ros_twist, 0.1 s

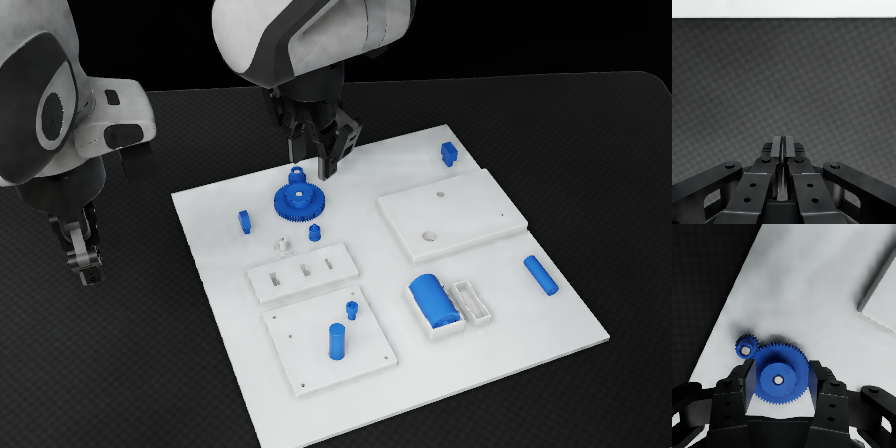R 600 -14 73, 0 -1 -100, -70 -71 0, 38. L 409 208 109, 0 0 -100, -95 -31 0, 1. Camera -119 -2 700, 70 -4 -72, -5 -100 0

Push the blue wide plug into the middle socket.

right_twist: {linear: {x: 0.047, y: -0.144, z: -0.010}, angular: {x: 0.00, y: 0.01, z: -0.35}}
right_gripper: {position: 0.038}
left_twist: {linear: {x: 0.000, y: 0.000, z: 0.000}, angular: {x: 0.00, y: 0.00, z: 0.00}}
left_gripper: {position: 0.000}
